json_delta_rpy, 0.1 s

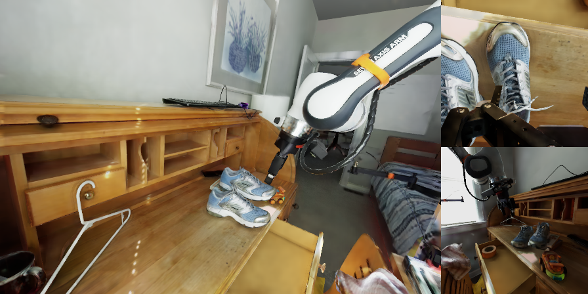R 508 -96 355, 26 2 -97, -9 100 -1, 88. Camera 371 475 592, 50 -83 -25, -84 -54 10

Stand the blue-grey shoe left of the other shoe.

{"arm": {"position": {"x": 8.2, "y": -12.6, "z": 2.2}, "rotation": {"roll": 0.1, "pitch": -1.4, "yaw": 0.6}}}
